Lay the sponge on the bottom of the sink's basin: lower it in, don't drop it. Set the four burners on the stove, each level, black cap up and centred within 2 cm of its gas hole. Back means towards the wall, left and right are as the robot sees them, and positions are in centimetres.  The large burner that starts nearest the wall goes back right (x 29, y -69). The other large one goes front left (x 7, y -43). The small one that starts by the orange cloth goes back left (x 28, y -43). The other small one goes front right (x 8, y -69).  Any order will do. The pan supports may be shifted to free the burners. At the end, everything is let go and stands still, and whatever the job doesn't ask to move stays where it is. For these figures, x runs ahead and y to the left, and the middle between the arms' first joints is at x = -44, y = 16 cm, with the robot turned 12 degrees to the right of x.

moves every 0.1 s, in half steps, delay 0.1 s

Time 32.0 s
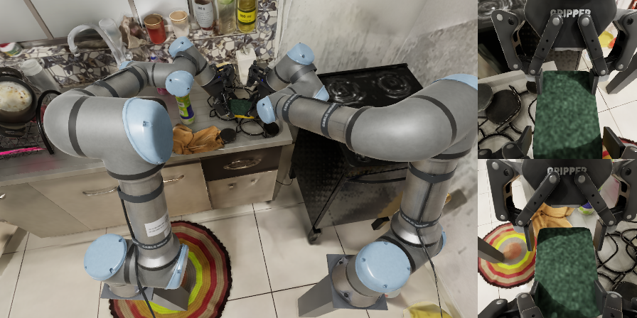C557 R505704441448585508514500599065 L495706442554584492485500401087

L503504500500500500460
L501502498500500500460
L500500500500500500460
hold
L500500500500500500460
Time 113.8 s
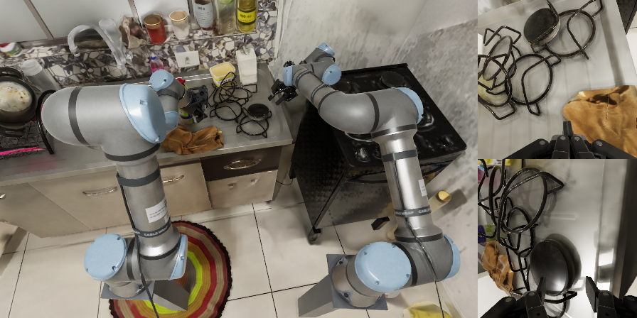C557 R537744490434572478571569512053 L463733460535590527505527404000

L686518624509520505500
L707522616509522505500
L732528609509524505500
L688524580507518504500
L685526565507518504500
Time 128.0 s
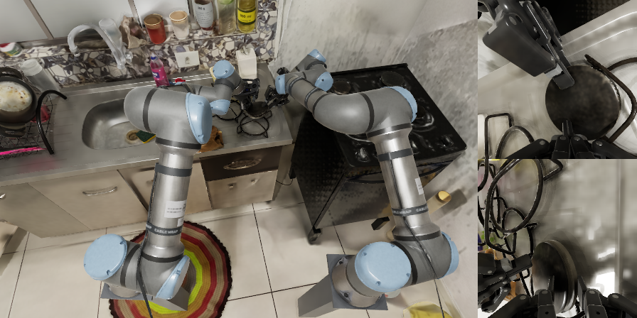C557 R529749487433571478573569502030 L511747489536589528485535407000

R514482518506500505470 L504454480
R513480519506502508471 L497456476
R514478520508502509471 L493456475
R510480516506502508472 L493464481
R511474515508500507490 L490464481
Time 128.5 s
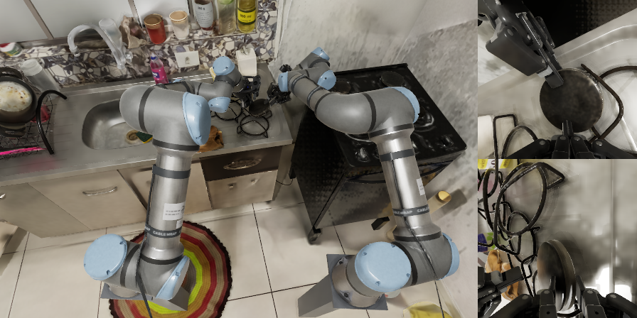C557 R531747489432570480571570504027 L512741486536589528485535407000

R509468514509500508490 L487464481
R511460515509500508490 L486460480
R508462512508500507490 L489468482
R506460508508500507490 L490468484500500500540
R505458507506500505490 L490468484500500500540
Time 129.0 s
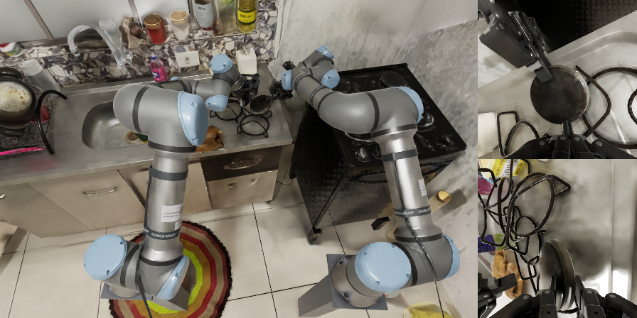C557 R532743491429569483569572506026 L510737484536589528485535407000

R503452505508500507490 L490464481500500500540
R503454505506500505490 L489466482500500500540
R502460504506500505490 L493474486500500500540
R502466504 L495482490500502500540
R500472503 L497488495500502500540
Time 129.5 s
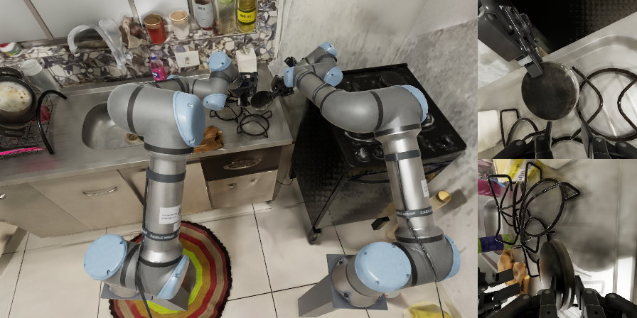C557 R533737492427567485567574509026 L508732481536589528485535407040

R500476503 L500492497500500500540
R500480503 L498494499500500500540
R502482501503500503490 L500494500500500500533
R502484501 L500496500500500500517
R500484503 L500498500500500500508
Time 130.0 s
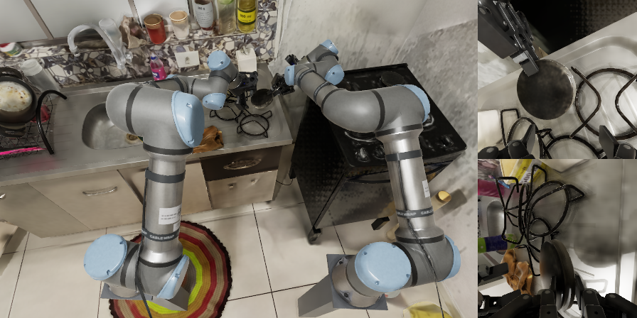C557 R533735492427567486566574509026 L508731480536589528485535407080

R499486502 L500498500500500500506
R499486502
R499486502
R500486500
R500486500502500501490
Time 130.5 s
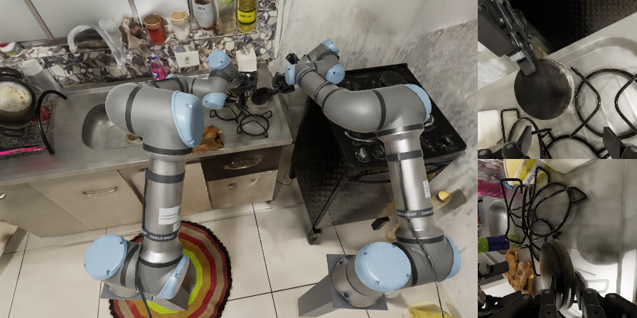C557 R533733492427567487566575510026 L508731480536589528485535407088

R500486500
R500486500
R500486503502500504490
R500486503
R500488503
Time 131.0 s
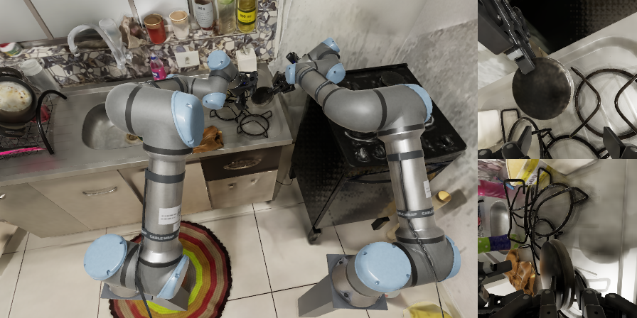C557 R534732492426566487566575510026 L508731480536589528485535407088

R499490502
R499490502
R499492502
R499492502
R500496500
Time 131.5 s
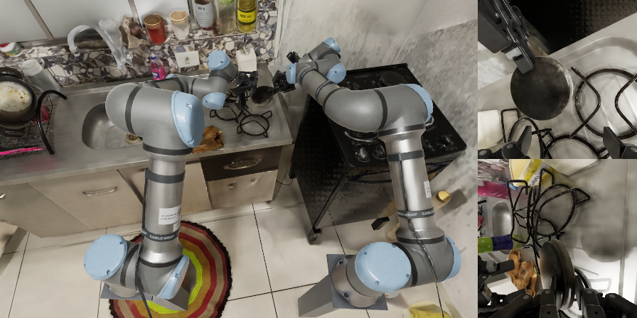C557 R534731492425565487565576511026 L508731480536589528485535407088

hold
hold
hold
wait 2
R537492498500504500490
R627468489500516500490
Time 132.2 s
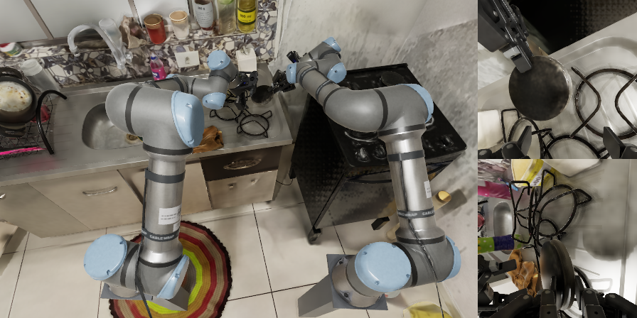C557 R534730492425565487564576511026 L508731480536589528485535407088

R739438465500530500490
R722442466500528500490
R782426437500536500490
R713444446500528500490
R733442423500532500490
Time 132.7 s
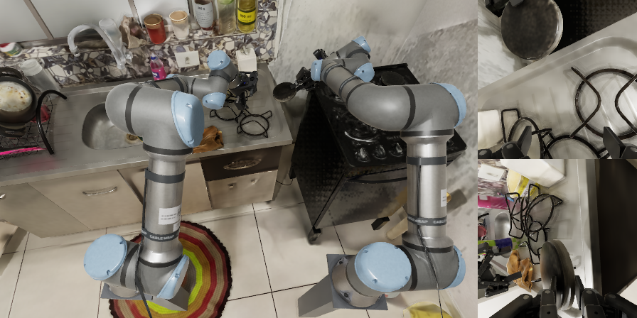C557 R558724489424565495565576504026 L508731480536589528485535407088

R702450425500528500490
R649464440500520500490
R598476458500514500490
R552488477500508500490
R526494488
